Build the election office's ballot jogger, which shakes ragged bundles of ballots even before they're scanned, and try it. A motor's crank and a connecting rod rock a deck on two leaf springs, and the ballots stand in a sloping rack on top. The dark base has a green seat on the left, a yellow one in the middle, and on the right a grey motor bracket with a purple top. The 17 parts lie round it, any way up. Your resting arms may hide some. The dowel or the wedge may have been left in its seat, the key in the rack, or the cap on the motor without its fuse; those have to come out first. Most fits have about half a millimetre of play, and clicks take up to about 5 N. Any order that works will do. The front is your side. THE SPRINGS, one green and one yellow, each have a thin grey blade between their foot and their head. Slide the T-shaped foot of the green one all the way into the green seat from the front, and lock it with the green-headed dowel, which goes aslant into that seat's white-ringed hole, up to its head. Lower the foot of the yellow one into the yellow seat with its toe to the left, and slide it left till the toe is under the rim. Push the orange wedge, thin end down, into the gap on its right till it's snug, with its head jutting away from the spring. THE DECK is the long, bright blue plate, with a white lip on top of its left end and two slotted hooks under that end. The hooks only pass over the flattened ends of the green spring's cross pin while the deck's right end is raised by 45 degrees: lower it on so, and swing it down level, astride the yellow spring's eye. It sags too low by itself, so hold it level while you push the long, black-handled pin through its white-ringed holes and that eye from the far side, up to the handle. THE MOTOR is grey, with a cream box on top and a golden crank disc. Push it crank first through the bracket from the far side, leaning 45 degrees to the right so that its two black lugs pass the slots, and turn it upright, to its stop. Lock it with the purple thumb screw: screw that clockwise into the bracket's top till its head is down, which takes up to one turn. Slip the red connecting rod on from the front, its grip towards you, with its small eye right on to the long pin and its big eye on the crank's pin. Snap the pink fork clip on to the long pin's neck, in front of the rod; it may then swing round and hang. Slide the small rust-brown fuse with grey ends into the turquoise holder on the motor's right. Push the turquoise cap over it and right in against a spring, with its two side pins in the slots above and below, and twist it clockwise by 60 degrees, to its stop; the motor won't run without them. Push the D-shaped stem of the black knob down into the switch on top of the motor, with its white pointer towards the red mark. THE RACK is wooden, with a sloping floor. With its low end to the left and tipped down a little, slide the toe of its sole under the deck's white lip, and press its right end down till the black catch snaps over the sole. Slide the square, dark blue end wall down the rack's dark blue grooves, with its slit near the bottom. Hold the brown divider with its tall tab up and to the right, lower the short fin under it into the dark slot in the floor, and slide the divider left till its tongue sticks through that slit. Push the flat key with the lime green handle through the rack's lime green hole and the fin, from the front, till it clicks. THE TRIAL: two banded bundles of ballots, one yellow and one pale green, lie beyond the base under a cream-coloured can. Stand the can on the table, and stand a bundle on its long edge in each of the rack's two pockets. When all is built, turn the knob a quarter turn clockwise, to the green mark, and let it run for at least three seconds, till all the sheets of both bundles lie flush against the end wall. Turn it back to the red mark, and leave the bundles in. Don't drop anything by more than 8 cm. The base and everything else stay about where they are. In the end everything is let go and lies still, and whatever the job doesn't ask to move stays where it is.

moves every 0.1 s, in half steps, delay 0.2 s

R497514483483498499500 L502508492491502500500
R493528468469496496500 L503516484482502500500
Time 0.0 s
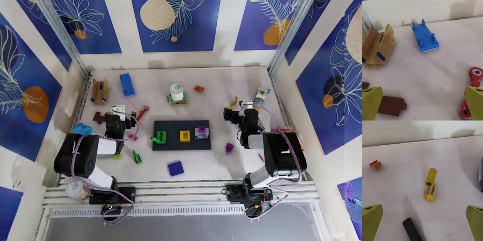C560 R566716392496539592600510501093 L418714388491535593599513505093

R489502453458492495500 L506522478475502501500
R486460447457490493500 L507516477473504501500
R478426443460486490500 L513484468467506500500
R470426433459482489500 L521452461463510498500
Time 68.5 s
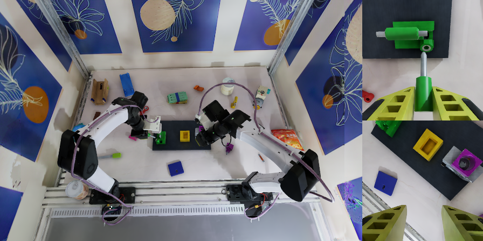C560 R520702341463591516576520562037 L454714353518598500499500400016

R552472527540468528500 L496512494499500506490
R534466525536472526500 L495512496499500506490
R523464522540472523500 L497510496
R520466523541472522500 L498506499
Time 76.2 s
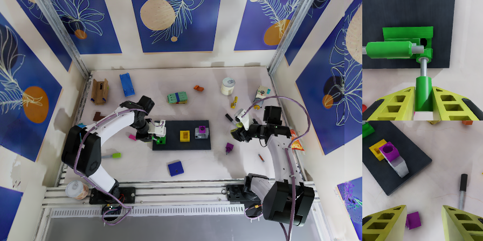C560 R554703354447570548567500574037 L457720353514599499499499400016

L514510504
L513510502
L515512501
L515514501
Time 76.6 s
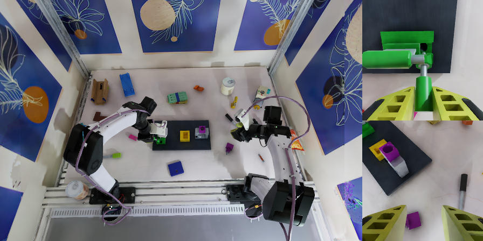C560 R554703354447570548567500574037 L459722353514599499500499400016

L515516501
L516518499500504500490
L516518499
L516518499
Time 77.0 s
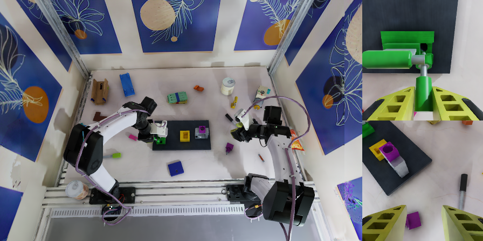C560 R554703354447570548567500574037 L459722352513599499501499400016

L516516499
L516516499
L516518499
L516518499
L516516499
L516516499
L516516499
L516516499
L516516499
L516516499
L516516499
L513514500
L511512501499504497490
L513512500
L515514501
L518516500
L521518499
L521518499
L519518498
L519518498500504496490
L519518498500504496490
L519518498499504497490
L521518499500504496490
L521518499500504496490
L519518498500504496490
L519518498500506496490
L521518499500506496490
L521518499500506496490
L519518498500504496490
L519518498500504496490
L512514497499504497490
L508512497
L506512496
L501508498498504499490
L495502497
L494500499500502500490
L493496501
L493496501
L495496502
L495496502
L494496504
L495496502
L495496502
L495496502
L497498501
L497496501
L497498501
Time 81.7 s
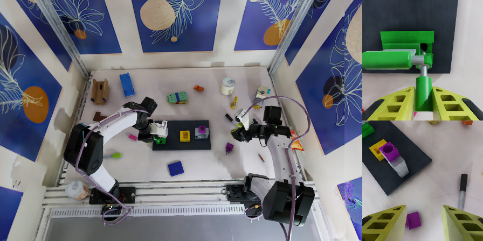C560 R554703354447570548567500574037 L459722352513599499500499400016

L497498501
hold
hold
hold
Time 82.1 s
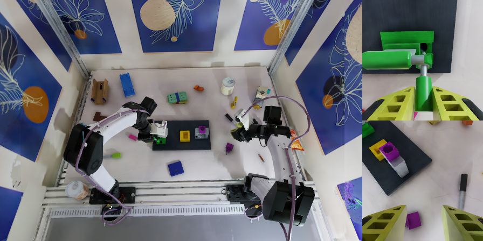C560 R554703354447570548567500574037 L459722353513599499499499400016

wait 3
L504498500
L510500498501500498490
L513502500500502496490
L520506501
L518506500
L522510500
L524514500498502495490
L524516500498504495490
L525518499495504496490
L523516498
L522512500
L521510499
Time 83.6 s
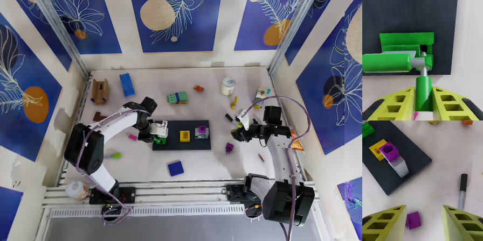C560 R554703354447570548567500574037 L459723353514599498499498400016

L520508501
L518508500
L516506499
L514504498
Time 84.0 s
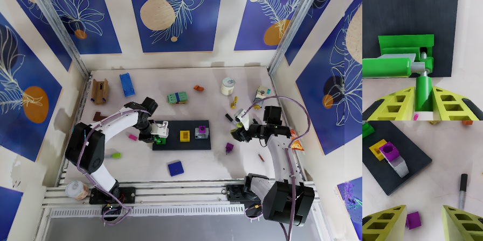C560 R554703354447570548567500574037 L460724353514599498499498400016

L512504497
L512502499
L512502499
L512502499
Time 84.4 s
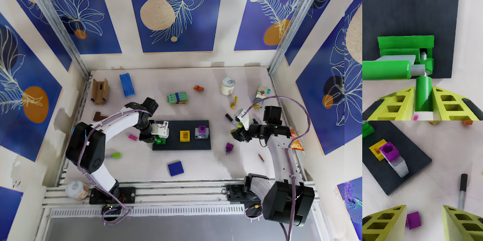C560 R554703354447570548567500574037 L460724353514599497499498400016

L512502499
L512502499
L512502499
L512502499
L512502499
L512502499
L512504499501502498490
L513506502503500499490
L513508502
L514510502
L518512500
L521514499
L519514498
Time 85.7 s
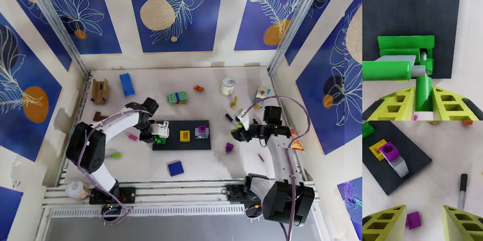C560 R554703354447570548567500574037 L460724353513599498500498400016

L519514498
L514514498
L510514498501502498490
L509514500
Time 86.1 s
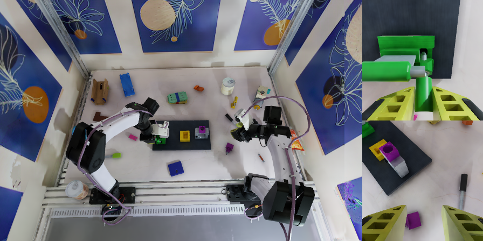C560 R554703354447570548567500574037 L460724353513599498501498400016

L506514501503500499490
L506512501
L506514501
L506514501
L506514501
L506514501
L506514501
L506514501
L506514501
L506514501
L506514501
L506514501
L506514501
L506514501
L506512501
L504510502502500496490
L502508501501502494490
L499504502502502492490
L497502501502502492490
L495502502502500490490
L495498502502500492490
L493496501501500494490
L496496500
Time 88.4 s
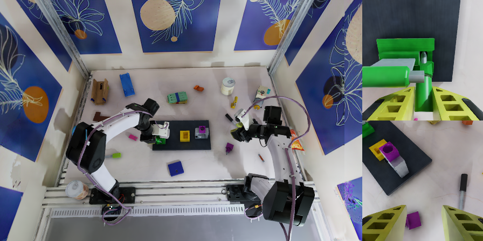C560 R554703354447570548567500574037 L461725352514599499500499400016

L498496499
L500498500
L500500500
L502502501
L502504501
L504504500501500494490
L507504499502500492490
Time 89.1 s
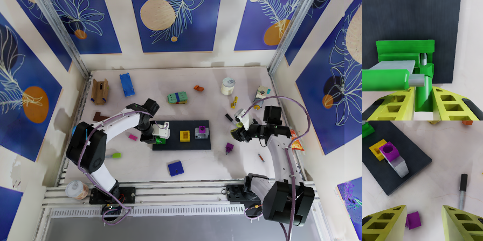C560 R554703354447570548567500574037 L461725352515599498499498400016

L508504497502502492490
L510506498500502491490
L505506498501500494490
L503506499
L503506499
L500506500502500496490
L500506500
L500506500
L500506500
L500506500
L500506500
L500506500
L500506500
L500506500
L500506500
L500506500
L500506500
L500506500
L500506500
L499504497501500498526
L497502496498500499526
L496500494497500501521
L487496494497498505500
L478480494497498507500
L472468493495496506500
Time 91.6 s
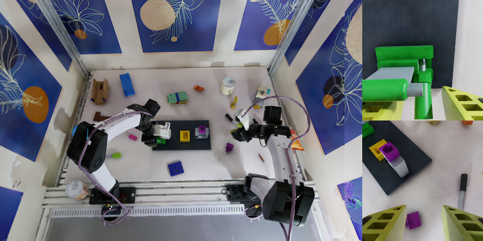C560 R554703354447570548567500574037 L463726352517599498498498400041

L469448496497496507500
L468432498497496505500
L473430505503496504500
L473434509506496501500
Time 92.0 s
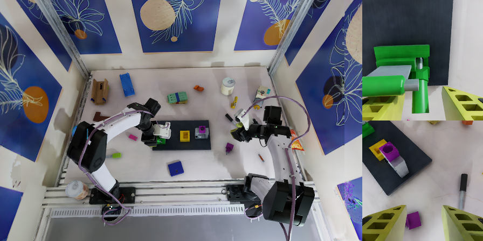C560 R554703354447570548567500574037 L463724351515599496498496400041

L472448507506496501500
L474458503506496501500
L475464501506498501500
L477466502506498501500
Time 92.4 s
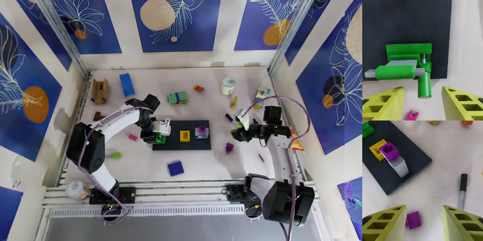C560 R554703354447570548567500574037 L463719353516599496499496400041

L477466502506498501500
L477468502506498501500
L479472503
L487482505
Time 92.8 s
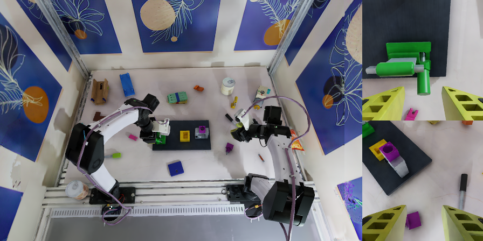C560 R554703354447570548567500574037 L462717352516599497499497400041

L492494503
L495502502
L495504502
L496504503
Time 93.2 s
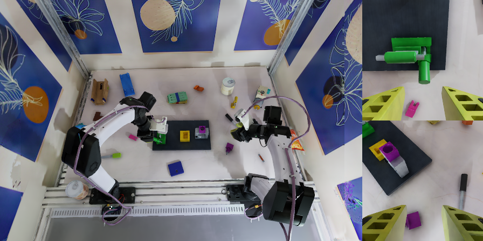C560 R554703354447570548567500574037 L460714353517599498499499400041

L496504503
L499504502
hold
hold
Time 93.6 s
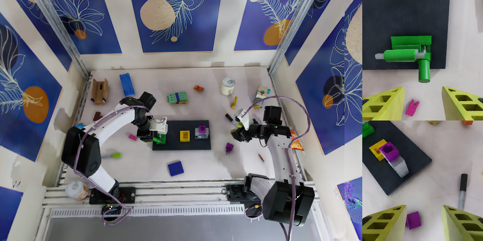C560 R554703354447570548567500574037 L460714353516599499499499400041

hold
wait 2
R507504512501494494535 L501500503500494496500
R512506526502488487535 L500496504501488489500
R525508550500480482518 L493492506501480480500
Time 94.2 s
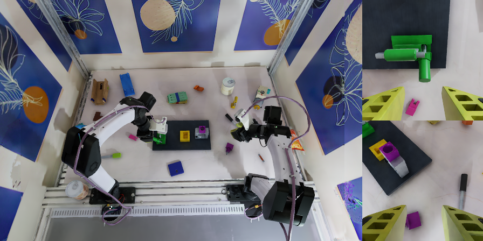C560 R554703354447570548567500574045 L460714353515599499499499400041

R536508568500476478500 L491486505501474474500
R536508564499478479500 L494486499502476472500
R537512562496478480500 L496484498503476470500
R536514559493476481500 L496484500504476469500
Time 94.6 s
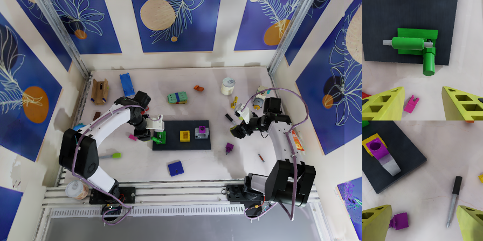C560 R558704363447574542561499580071 L456713354520598501508500400041

R537514562491476482500 L493486501503474470500
R539518563488474483500 L490482502506474469500
R539518558485472486500 L491482500507474468500
R536518550484474488500 L493482501506476469500
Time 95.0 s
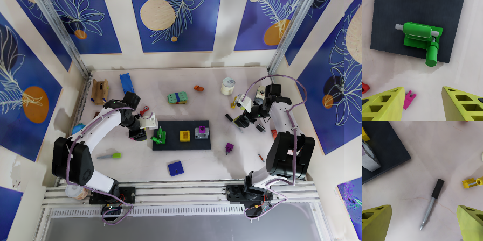C560 R563706376449579534552496585071 L452711354530595506520500402041

R536520546483474490500 L494482504508476469500
R533518542480474491500 L496482505508478469500
R534516549480474491500 L491482505508478469500
R524516525481480493500 L500484504508484475500
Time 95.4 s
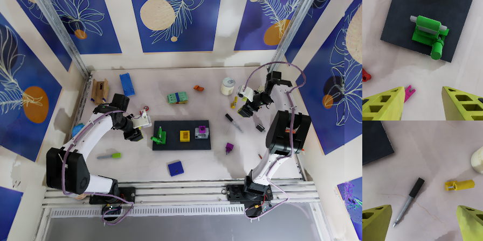C560 R569707389450583526541497591071 L448709354538591514533501406041

R517524519485482495500 L499482506508484473500
R514528522485482495500 L496482505509482471500
R517528544489484495500 L488480506512480470500
R510540540491488496500 L484476506515478467500
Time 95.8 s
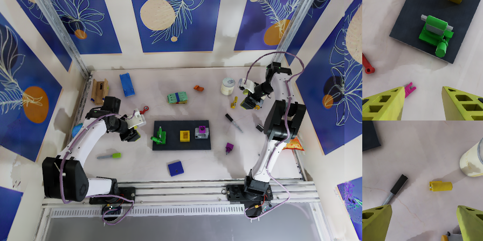C560 R573708400452585519532497595071 L444707354544587521543500409041

R499544521490492498500 L486474507515478467500
R494540508492494498500 L489476508515480469500
R491534500492496498500 L491478509516484472500
R489528495492496498500 L494480508514488476500
